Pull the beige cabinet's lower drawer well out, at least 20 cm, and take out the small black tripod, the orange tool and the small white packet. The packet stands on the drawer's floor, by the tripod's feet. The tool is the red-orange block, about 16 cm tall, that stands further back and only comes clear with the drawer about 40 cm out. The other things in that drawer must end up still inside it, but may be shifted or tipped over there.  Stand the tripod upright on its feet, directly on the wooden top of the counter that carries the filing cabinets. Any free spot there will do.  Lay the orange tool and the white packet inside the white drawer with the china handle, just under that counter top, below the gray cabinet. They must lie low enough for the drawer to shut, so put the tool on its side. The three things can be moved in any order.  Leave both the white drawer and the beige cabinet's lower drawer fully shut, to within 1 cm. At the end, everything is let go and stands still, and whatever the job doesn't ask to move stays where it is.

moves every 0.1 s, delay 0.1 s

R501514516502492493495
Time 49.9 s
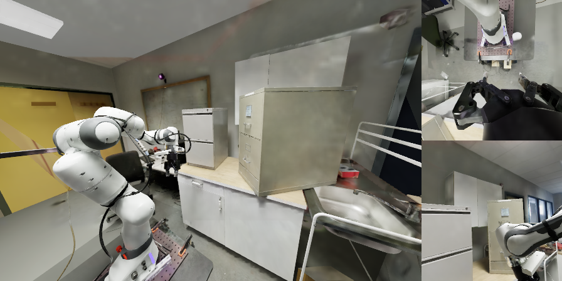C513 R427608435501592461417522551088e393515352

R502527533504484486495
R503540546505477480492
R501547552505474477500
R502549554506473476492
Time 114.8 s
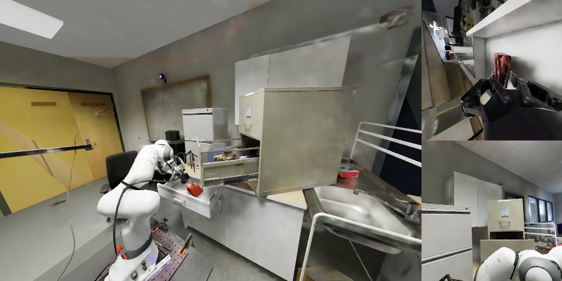C513 R443670507572558461449582527048e406562437

R499502500500501499510
R497506501500501499540
R496511503500500500534
R493519504500499500527
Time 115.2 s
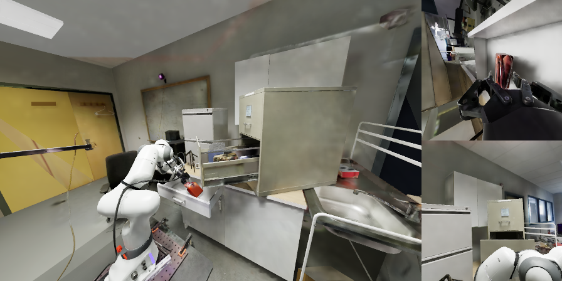C513 R443669507572557460450582527070e406562438

R492525504500499500518
R491529505500499500508
R490531507
R485526511
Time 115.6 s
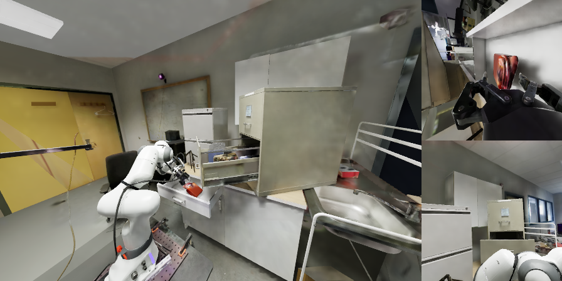C513 R441673507572557460450582526088e405564439

R479520514
R474515517
R470512518
R467497519
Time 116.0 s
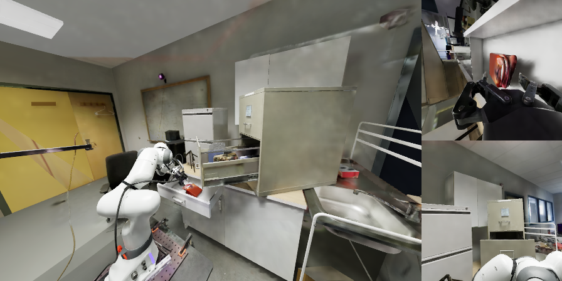C513 R435674511573556461450583526088e402568440

R465486520
R462467522
R461453523
R461443522502501503500
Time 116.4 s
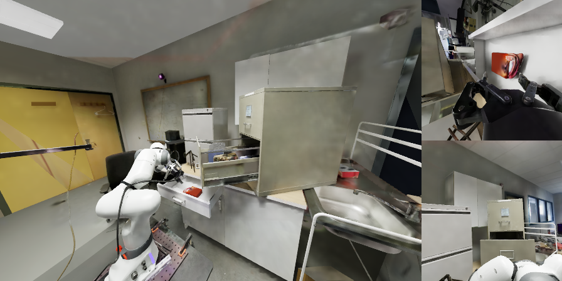C513 R426661516574555460451584526088e397569440

R462438521503500504500
R468434517505499508500
R474432513508498510500
R483429508511497514500
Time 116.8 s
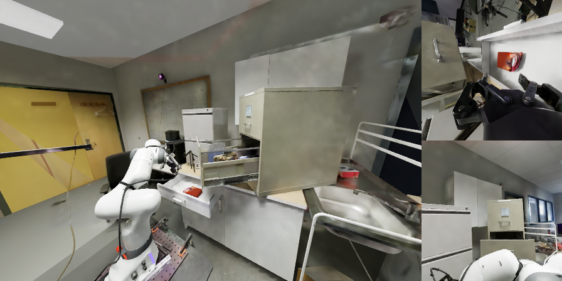C513 R415638522571560463448580529088e393563437

R490425502513496516500
R494424497514496518500
R497425495515495519500
R497427494516494519494
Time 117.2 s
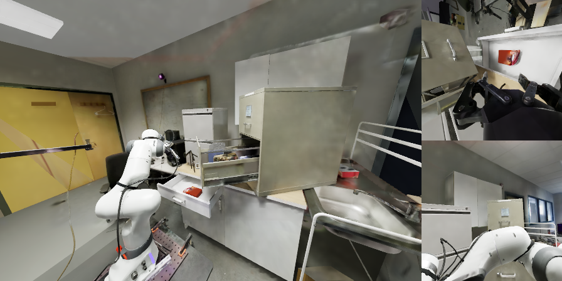C513 R413610523561574472435567537088e397547428

R496429495517493518494
R495430496517493518494
R494431497517494518500
R494431499517494518500
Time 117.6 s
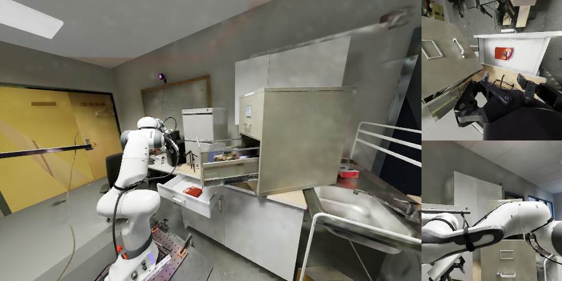C513 R411582521547588488422547542079e402532414

R495430501517495518500
R497432503517495518500
R499432505516496518500
R506438505515497516500
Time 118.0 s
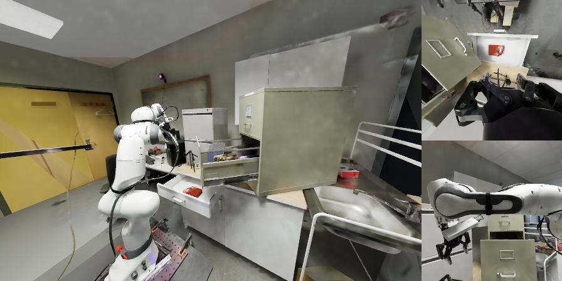C513 R410560517533595501415529544080e404524404

R513444504514498515500
R522456499511500514495
R530464495509501513495
R541474488506503511500
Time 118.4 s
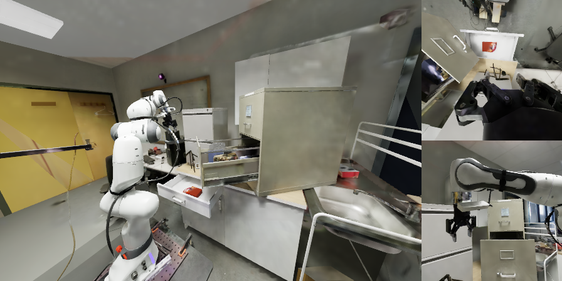C513 R415538513517597514411509544074e407520396

R550482482504504509500
R560493476501505508500
R566502471499506506500
R573511466498507505500
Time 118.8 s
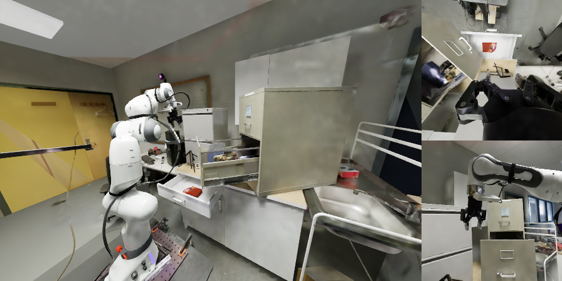C513 R428531506511598516412502547074e410518391

R576517463497508504500
R578520460496509504500
R579521459496509504500
R579521459496509504500
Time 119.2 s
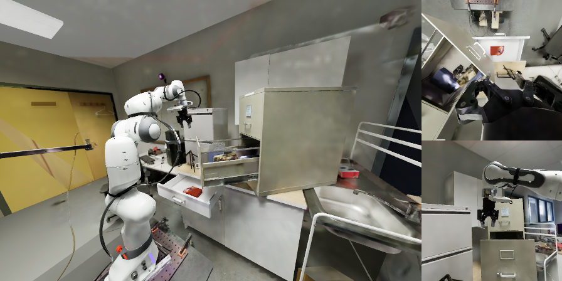C513 R451531492508599511415501552074e414517386

R579521460496509504500
R578521461496508504500
R578521462497508504500
R571529468495508506500
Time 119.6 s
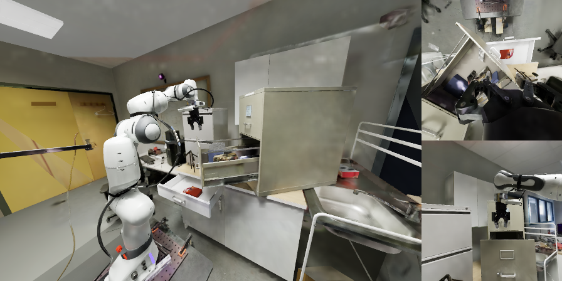C513 R474534477506600504419502558074e418517383

R566537475493507507500
R554554486489506510500
R546566496486505513500
R535581506483504516500
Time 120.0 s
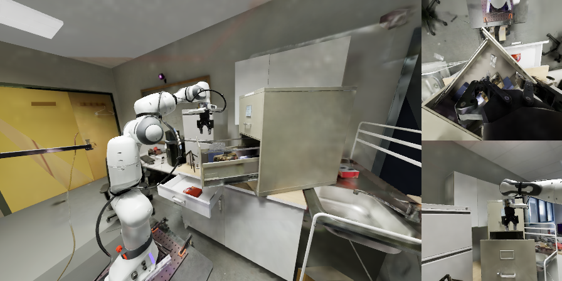C513 R490545463496600492422502563074e425519386

R528591513481503518500
R524597516479503519500
R522599516479503519500
R521589515485503514500
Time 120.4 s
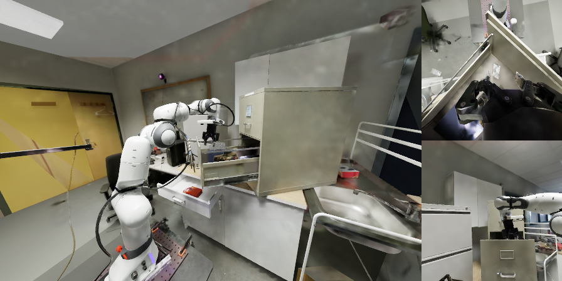C513 R494570463476592470422500563074e435528397

R519579515491503509500
R515552512496503503500
R512528510
R510513510502503498500
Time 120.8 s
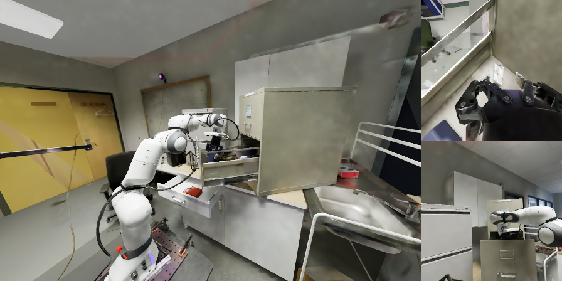C513 R496587464467586461422499563074e443536405

R510508510503503497500
R510509509502503497500
R509511508502503498500
R509511508502503498500
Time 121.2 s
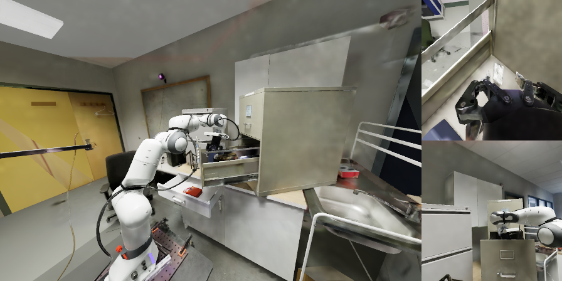C513 R497587465468587462422499563074e443537406

R507511506501502498500
R505509504
R502506503
R500503501
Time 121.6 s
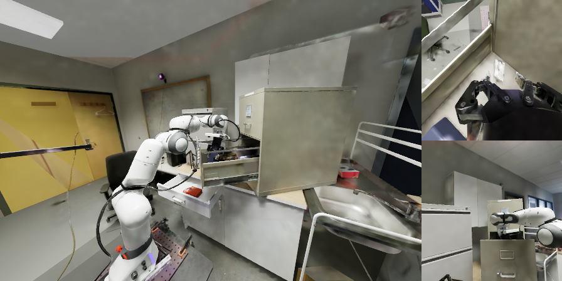C513 R499589466469588463423499564074e444537406

hold
R498498500
R498498500
R498498500
R499498499
R499498499
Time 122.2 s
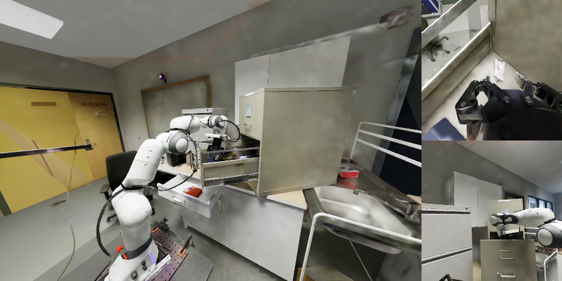C513 R499590467469588463424500565074e444537406

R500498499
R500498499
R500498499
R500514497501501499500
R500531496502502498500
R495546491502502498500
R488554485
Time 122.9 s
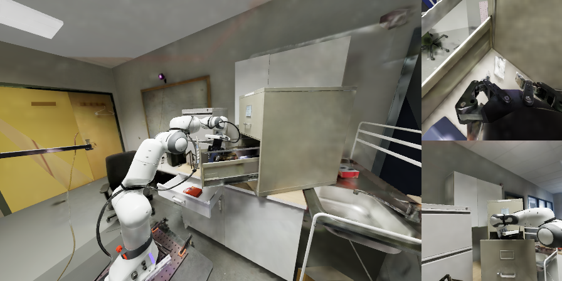C513 R500594468470589465424500565074e443536406

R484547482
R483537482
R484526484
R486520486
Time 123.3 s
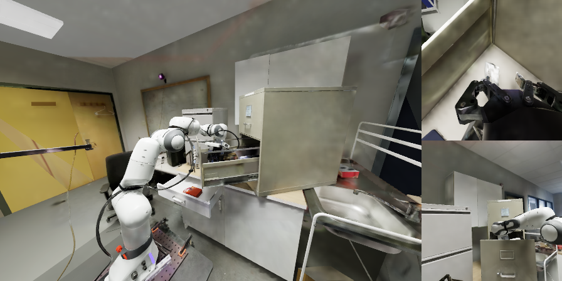C513 R499607465471589466425501566075e440532402

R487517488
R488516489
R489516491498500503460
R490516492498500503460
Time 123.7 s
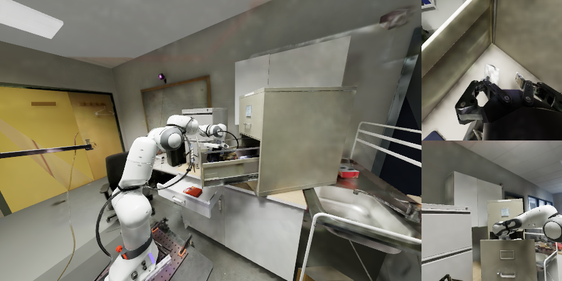C513 R498608464472590467425501566072e438530400

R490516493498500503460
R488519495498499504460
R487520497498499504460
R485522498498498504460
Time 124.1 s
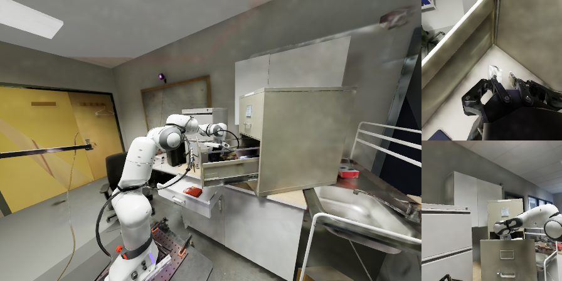C513 R499606462473591468426501567033e438529399

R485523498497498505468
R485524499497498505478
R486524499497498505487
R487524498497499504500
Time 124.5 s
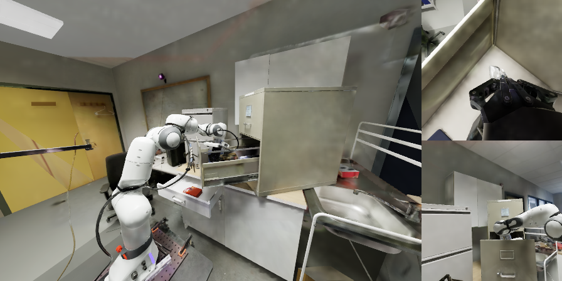C513 R498606463473591468425501567000e437529398

R489523498498499504500
R489523498498499504500
R489523498498499504500
R489523498498499504500
R489523498498499504500
R489523498498499504500
R489523498498499504500
R489520498498499504500
R489517498498499504500
R489517498498499504500
R489517498498499504500
R489517498498499504500
R489517498498499504500
R489517498498499504500
R489517498498499504500
R489517498498499504500
R489517498498499504500
R489517498498499504500
R489517498498499504500
R489517498498499504500
R489517498498499504500
R489517498498499504500
R500500500500500500500
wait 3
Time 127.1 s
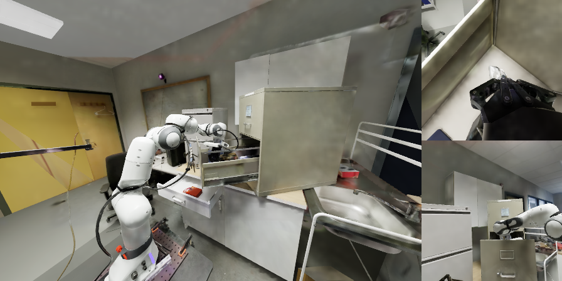C513 R498605463473591468426501567000e437529398

R500502500
R500502500
R501495501500500500540
R503487503500500500540
R508484504499499501540
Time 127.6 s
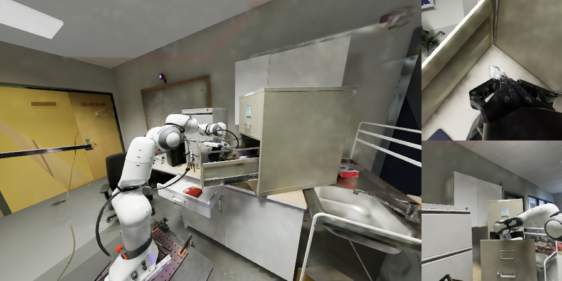C513 R498605463473591469426501567013e438529398

R512481504498499502540
R517483505497499503540
R521486506497498504540
R524490508497498504534
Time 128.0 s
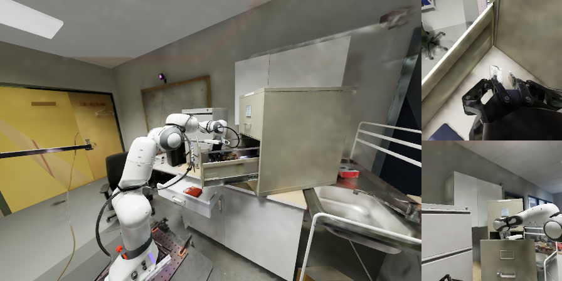C513 R501599463472591468426501568049e440531400

R526491508497497504525
R520494507498497504516
R514497506498497503507
R509498504499497502500
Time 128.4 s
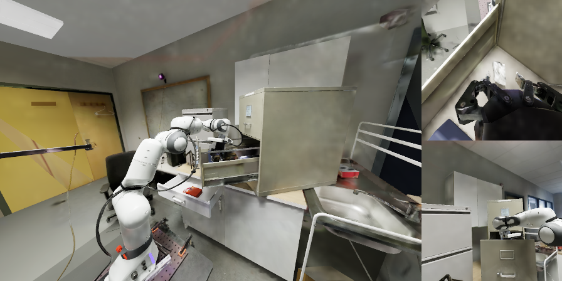C513 R506598465470590467426500568075e445536404

R505498503499497502500
R503497502499497502500
R502497501499497502500
R503499501
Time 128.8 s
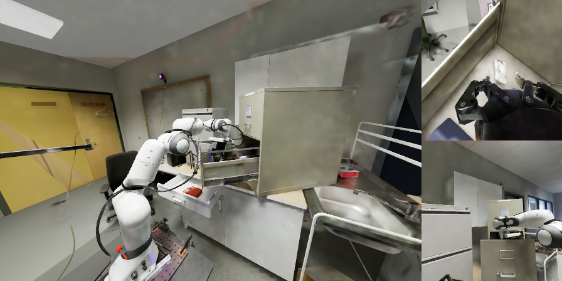C513 R506597465469589466426500567075e447539406

R503500501
R502500500
hold
hold
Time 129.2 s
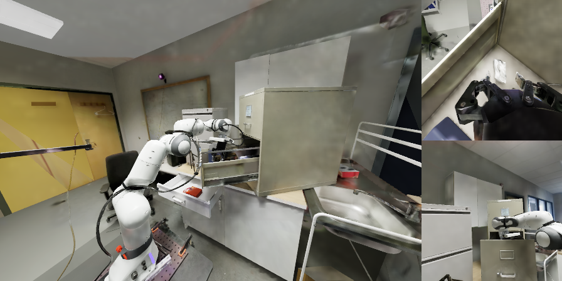C513 R507597466469589466425499566075e448541407

R500499499
hold
hold
hold
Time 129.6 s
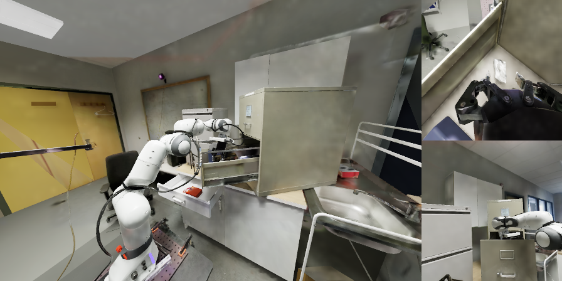C513 R507597466469589465425499566075e448541407

hold
hold
R494516493500496499500
R490532487500491499500
R488538485500491499500
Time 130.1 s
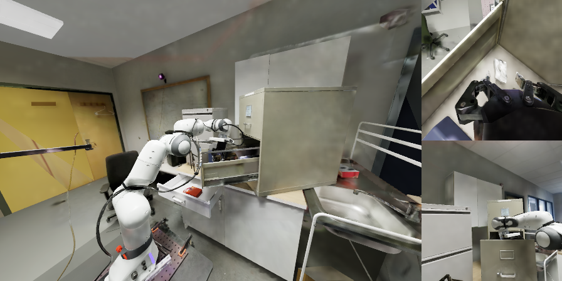C513 R508600465471589464423500563075e447540407

R485537483501492499500
R485528484501495499500
R487521485501497499500
R490511488
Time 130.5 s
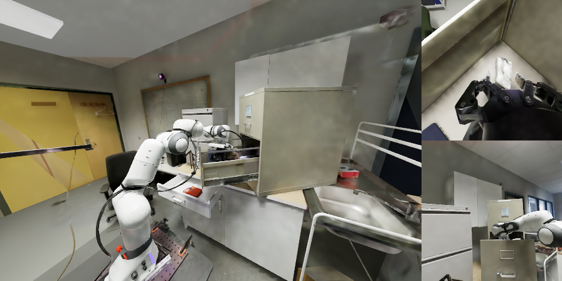C513 R505610463472588462419500559075e445537405

R493506492
R495502495502500498460
R496501496502500498460
R497500497502500498460
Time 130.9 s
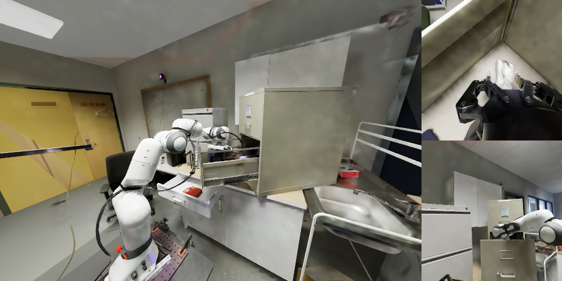C513 R504612461472588461419500558066e443535403

R497500497502500498460
R497501497502500498460
R497501497501500499460
R497502497500500500468
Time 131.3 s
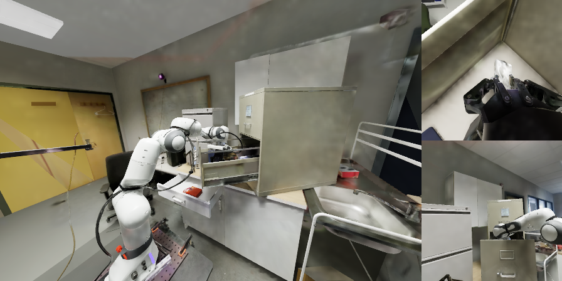C513 R504611461474589463419500558033e442533402

R499502498499500500468
R500502499499500500468
R501502500
R501502501
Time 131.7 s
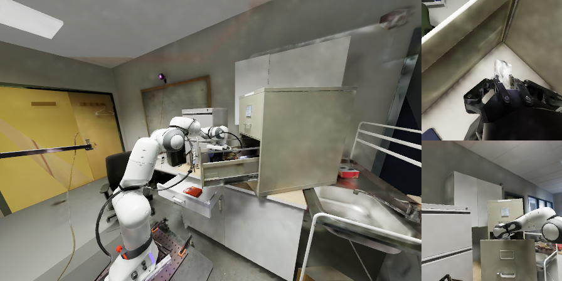C513 R503611460474589463418500558032e441532401

R502502501
R502502501
R502499501
R502496501
R502496501
R502496501
R502496501
R501496501
R501496501
R501496501
R501496501
R500497501
R500498501
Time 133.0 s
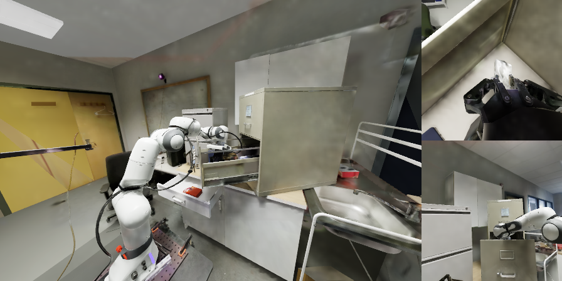C513 R503610460474589463418501558032e441532401

hold
hold
hold
hold
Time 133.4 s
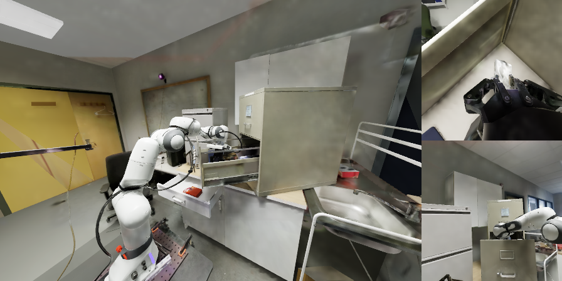C513 R503610460474589462418501558032e441532401

hold
hold
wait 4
R501486502502500499490
R502472503503500498490
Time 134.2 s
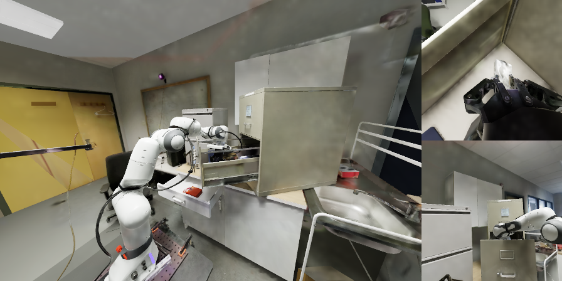C513 R503610461474589462418501558032e441532401

R506447509509500495490
R509427514513500491490
R509413516517500489490
R507407515519500488490
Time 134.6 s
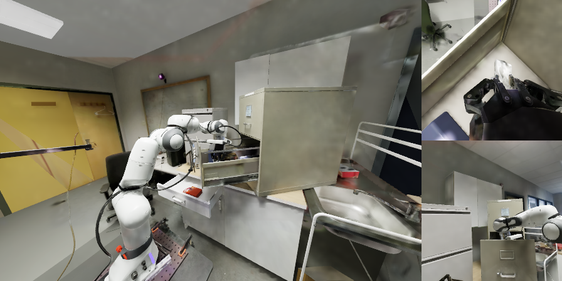C513 R507594465482594471419502558032e439530399

R503407512519499488490
R499410510520499488490
R496412508520499488490
R495413508521498488490
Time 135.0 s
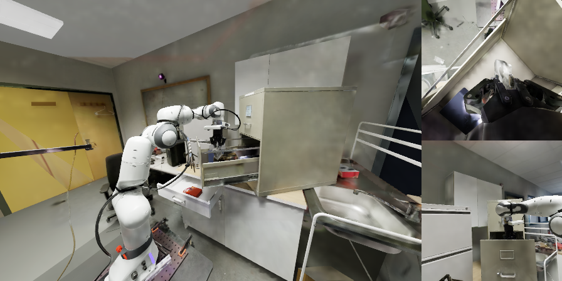C513 R509565467496599487419504558032e433524393

R493417510521498488490
R490420512521497488490
R481431516519497490490
R473440521517496491490
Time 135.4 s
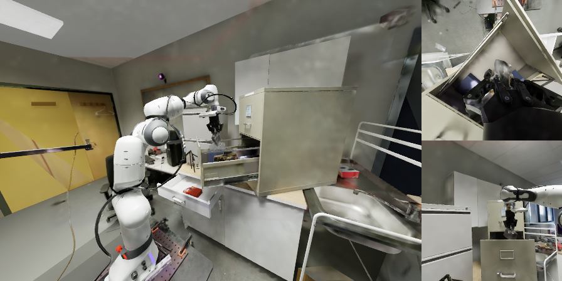C513 R506540468509599505418505558032e427520386

R460455527514495494490
R449466533512495496490
R436480539510494498490
R428490542508494500490
